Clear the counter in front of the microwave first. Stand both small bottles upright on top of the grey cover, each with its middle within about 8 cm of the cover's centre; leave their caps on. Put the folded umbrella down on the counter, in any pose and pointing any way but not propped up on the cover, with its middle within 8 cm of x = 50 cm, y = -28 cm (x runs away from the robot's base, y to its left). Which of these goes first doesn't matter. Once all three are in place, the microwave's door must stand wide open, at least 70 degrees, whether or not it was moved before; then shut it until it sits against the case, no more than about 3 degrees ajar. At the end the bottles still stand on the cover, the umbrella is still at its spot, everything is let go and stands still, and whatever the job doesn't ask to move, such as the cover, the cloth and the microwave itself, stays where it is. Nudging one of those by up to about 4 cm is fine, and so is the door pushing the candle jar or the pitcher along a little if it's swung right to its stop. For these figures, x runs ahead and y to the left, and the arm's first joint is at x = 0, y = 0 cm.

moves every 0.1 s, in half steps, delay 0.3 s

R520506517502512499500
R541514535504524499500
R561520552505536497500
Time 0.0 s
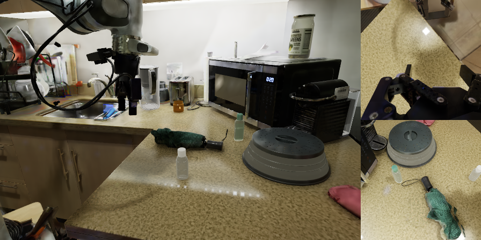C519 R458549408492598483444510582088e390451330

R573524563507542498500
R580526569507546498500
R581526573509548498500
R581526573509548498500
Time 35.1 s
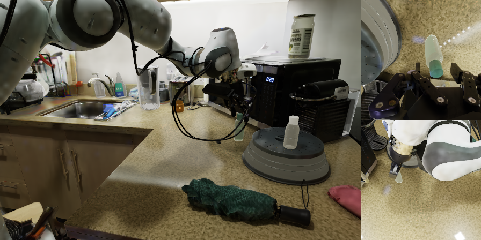C519 R558572461528594520443500582060e447486376

R498498500500500502460
R498498500500500502460
R498498500500500502464
R498498500500500502474
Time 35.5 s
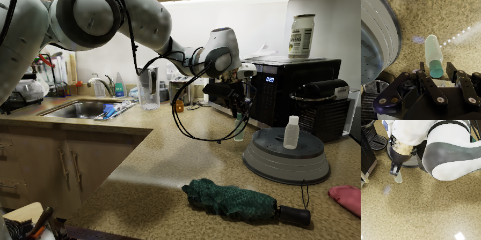C519 R558572461528594520442500582036e447486376

R499474498500502502477
R499452498500502502477
R501428486500502502477
R504414474
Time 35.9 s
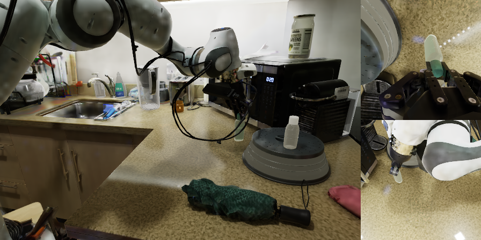C519 R558572461528594520442500582024e447486375

R506410460
R508414450
R509420445
R510426441500502502490
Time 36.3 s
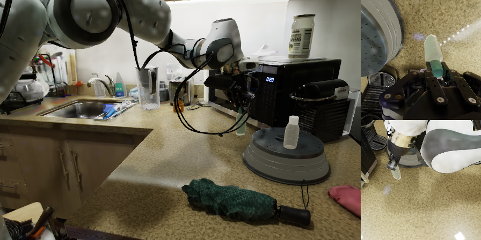C519 R560562459528594520443500582024e447484374

R511434437
R513440431500504502490
R514454425
R516464419
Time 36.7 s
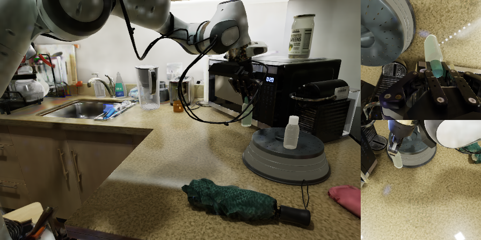C519 R563551452528594520444500583024e446480370

R517478414498504501490
R516488411
R504496433
R501502438497504503490
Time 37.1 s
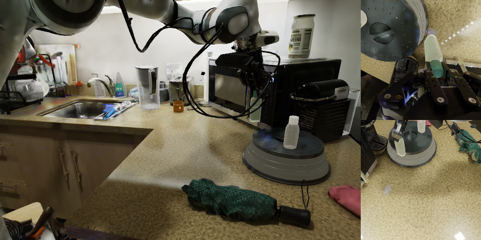C519 R567545443529594520445499583024e447478366

R497504446
R497504446
R494502455
R493508463
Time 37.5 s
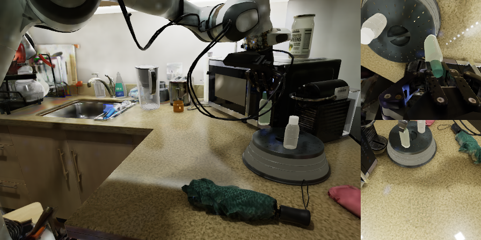C519 R572545433529594519446500584024e448477363

R488512472
R487516478
R490516481
R492514482
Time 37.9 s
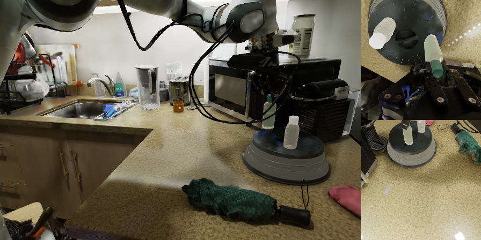C519 R573546428528594518446500584024e448476361

R496512483
R496514483
R496510484
R495504486
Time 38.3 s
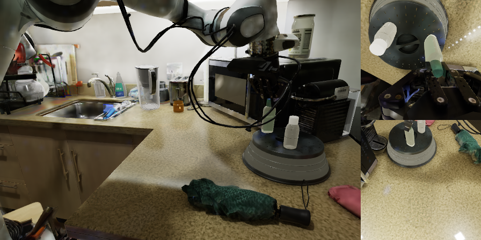C519 R573549427527595518446500584024e448476361

R496500491
R496496491
R496496493
R496496493
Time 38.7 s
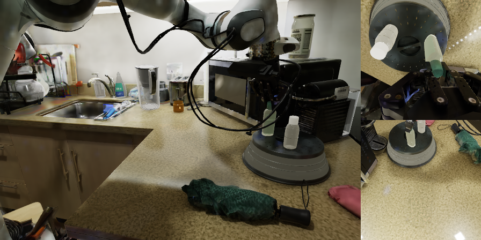C519 R573551426527595518446500584024e448476361

R494496492
R494496492
R493496494
R494498499
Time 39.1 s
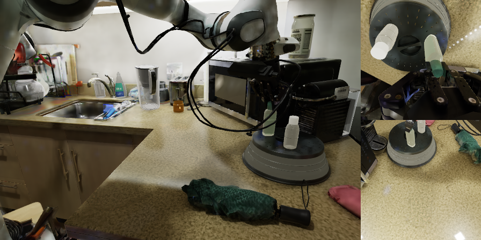C519 R573551425528594518446500584024e448476360

R498500501
R499502504
R501502502
R503502503
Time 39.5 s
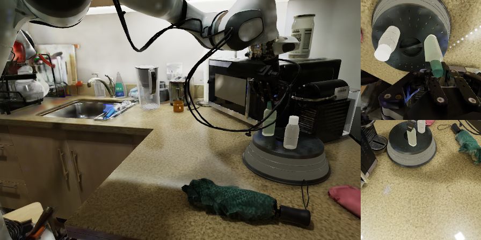C519 R572550424528594518447500585024e447475360

R504500501
R504500501
R504500501
R504500501
R504500501
R503500503
R503500503502502500537
R504500501500502500536
R504500501500502500536
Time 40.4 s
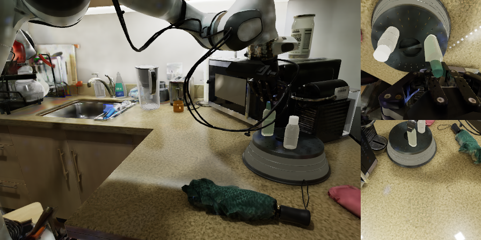C519 R572551425528594518446500584024e446474360

R504500501500502500527
R495476497500502500517
R487452493500502500508
R475438508503502495500
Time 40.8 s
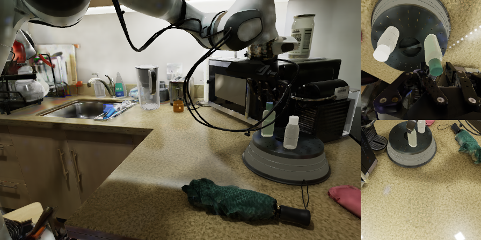C519 R572550425528594518447500585052e446474360

R464430522506504491500
R456450547509506488500
R453474565511506482500
R455500575509508480500
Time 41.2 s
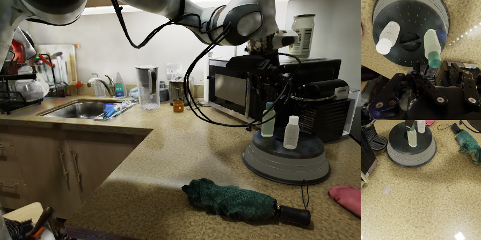C519 R572543426531593520447500585060e444473360

R457516576510508478500
R459524574510508478500
R462524571510508478500
R464522569510508478500
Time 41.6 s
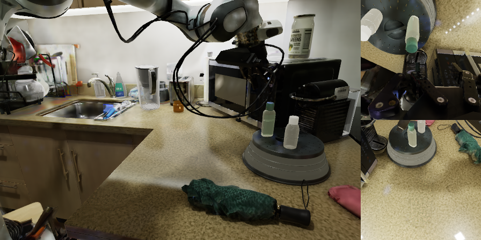C519 R568539439541587526449499586060e440470361

R468522570510508478500
R472526573510508478500
R475532576510506476500
R476536581510506476500
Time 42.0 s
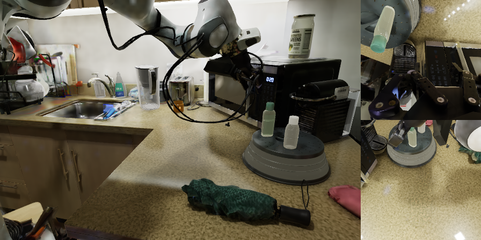C519 R564541451551581529451499587060e437470365

R478540581510506476500
R481538584510506476500
R485536587510506476500
R503532587510506478500
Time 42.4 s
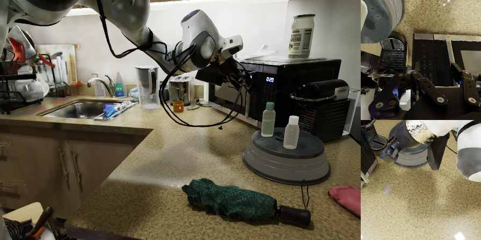C519 R560544463561572532454499589060e434472372

R524528588507504479500
R549520578504502483500
R563514563501502486500
R569510548502502490500
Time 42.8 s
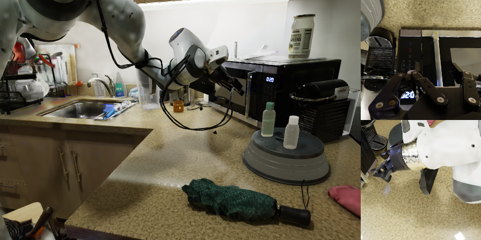C519 R557549477570563535457498590060e431480383

R556508532
R548510524
R540512522
R534512521
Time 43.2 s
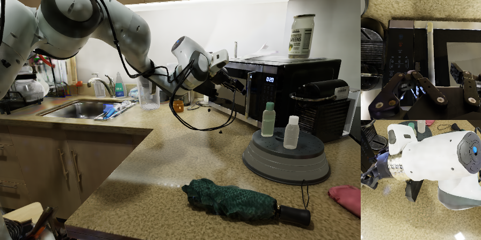C519 R564549484574557535457500590060e434488389

R530512520
R527514517
R525516516
R525516514
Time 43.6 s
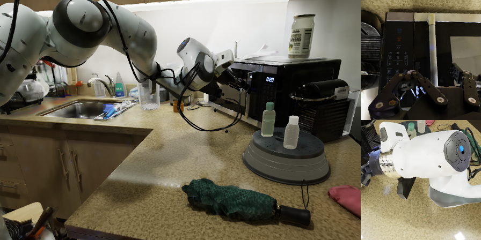C519 R569549486575556536458499591060e438493390

R523516514495500503500
R520516511495498503500
R515514508495498503500
R509516504495498503500
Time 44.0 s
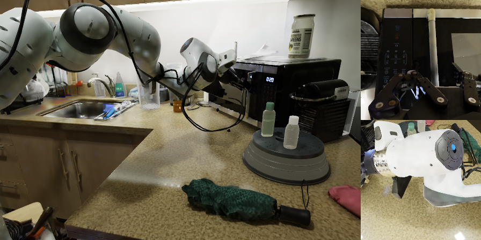C519 R571549488575556535458498591060e440496390

R506514501495500503500
R504516501495500505500
R504516501495500505500
R504512501
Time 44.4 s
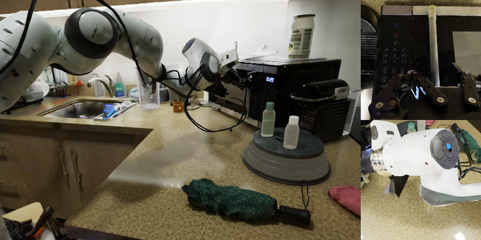C519 R573549488575556536458499591060e442498390

R504508501
R502504500
hold
hold
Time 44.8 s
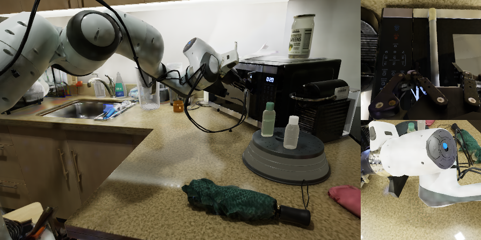C519 R573551488574558535458500591060e443499390

hold
hold
hold
hold
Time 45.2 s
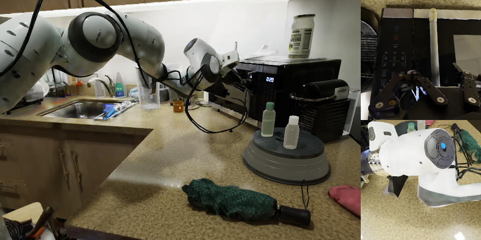C519 R573551489574558534458500591060e443499390

R499500498500500500460
R499500498500500500460
R499500498500500500460
R499500498500500500460
R497500497500500500464
R497500497500500500474
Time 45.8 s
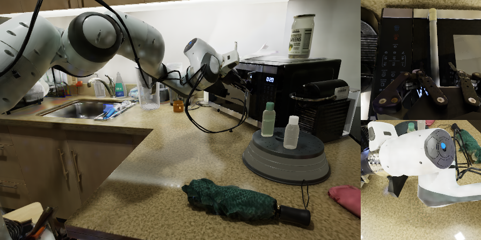C519 R573551489574558534458500591036e443499390

R479500495500502500484
R460500488500504500484
R433500481500506500484
R409500476502506500490
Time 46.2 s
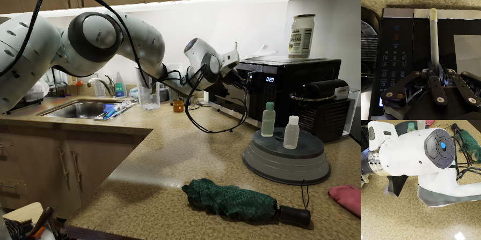C519 R573551488574558534458500591016e442498390

R391500475502506500490
R378500476501506502490
R371500479
R368500482501504502490
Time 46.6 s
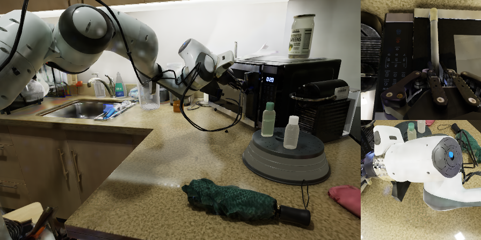C519 R567551486576557531462501592016e435494392

R369500488503504503490
R370498493
R372498500504502501490
R376498502504502501490
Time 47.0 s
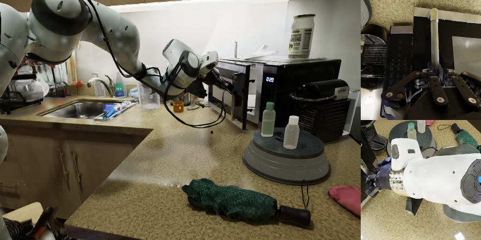C519 R552551484577558527466502594016e421487394

R376498509504502501490
R380498512503502503490
R381498516503504503490
R382498520
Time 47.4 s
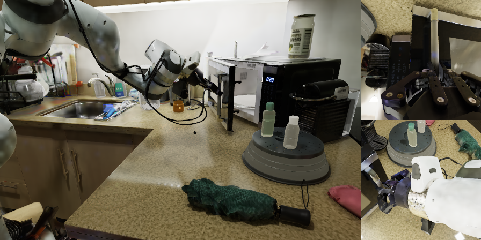C519 R537551484578557524469501595016e407483395

R383498525501504502490
R386498530502504500490
R391498533502504500490
R394496536502504500490
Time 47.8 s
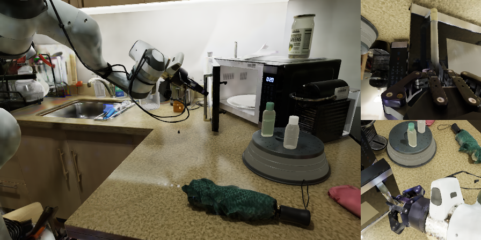C519 R522551486579558522472501596016e395482395

R402496538502506499490
R408496541502506499490
R413496543503508497490
R417496543501510496490
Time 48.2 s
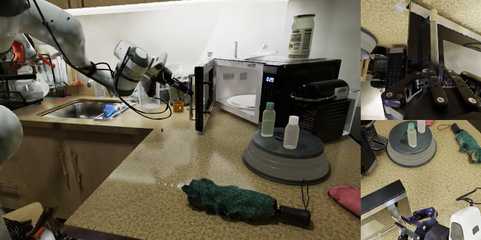C519 R508551491578559521474501597016e386481394

R421496546501510496490
R420496550501510496490
R418496556500510498490
R417496562502510499490
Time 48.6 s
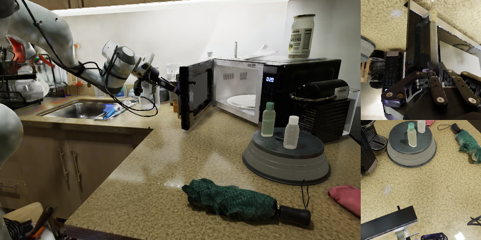C519 R495551497579559519477500597016e380482393

R418496566502510500490
R419496571502510500490
R422496575502510499490
R423496578502510499490
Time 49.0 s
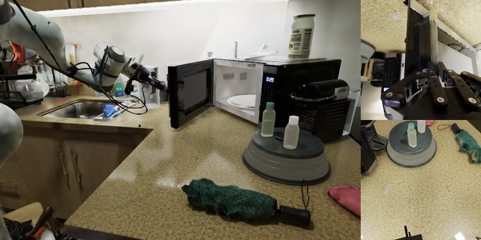C519 R485551504580558515481501598016e376486395

R429496577502510499490
R439496573502508500490
R446496567502506500490
R461496550
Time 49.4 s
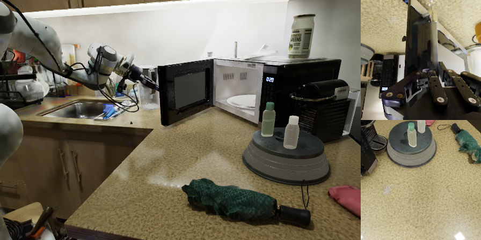C519 R473551515581558512485501599016e375492399

R468496546504504499490
R472496540
R473496541
R474496539
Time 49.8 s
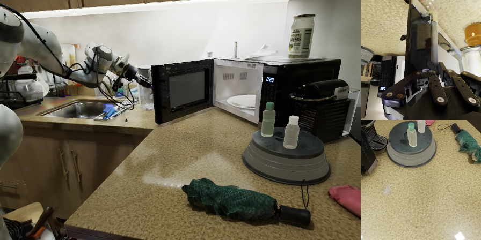C519 R468551521581558509487502599015e376497402

R474496539504502499490
R476496537
R476496537
R476496537504502499490
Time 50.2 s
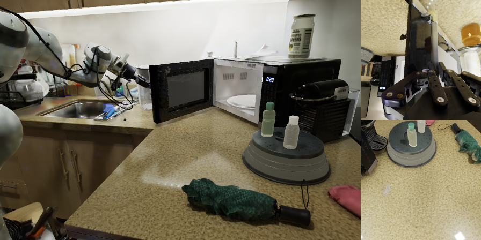C519 R466551523581558508489502599015e378500404

R480496532
R483496529
R486496523
R489496520
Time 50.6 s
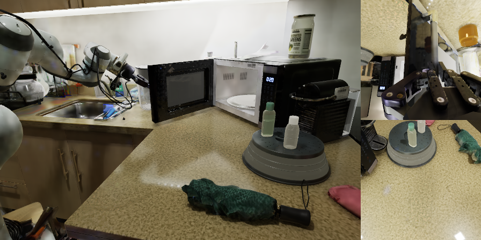C519 R464551526581558507490502599015e379503405

R489496518
R490496516
R492496515
R493496513
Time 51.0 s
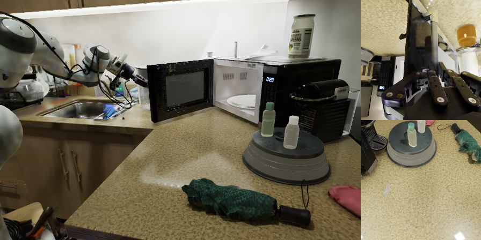C519 R464551527581558507490502599015e380504406

R496496507
R499496504
R500496500
R502496499
